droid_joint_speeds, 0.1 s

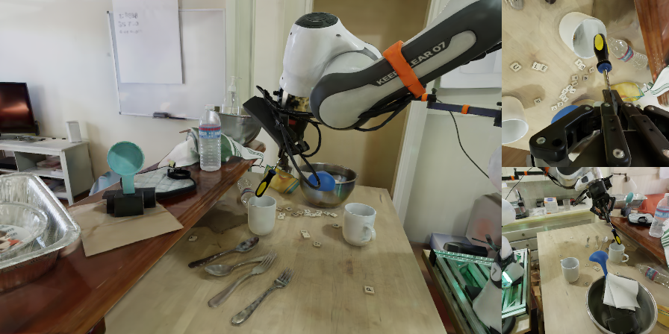R joints -75 -33 69 -138 3 141 121, 522 -110 253, 20 -50 -84, 73 -49 47, 7. Camera 407 605 458, 26 -91 -32, -96 -28 3

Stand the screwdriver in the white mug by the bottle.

[-0.61, 0.05, 0.74, -0.11, -0.11, 0.42, 0.33, 1.00]
